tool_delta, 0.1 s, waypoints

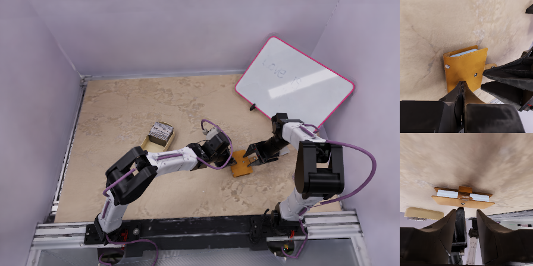R 187 897 346, -39 92 -8, 35 7 -94, 36. L 124 905 345, 54 76 36, 75 -63 20, 0. Camera 938, -1 88 47, 100 2 0

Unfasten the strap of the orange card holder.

R490494477509495475501 L505506474499501501540
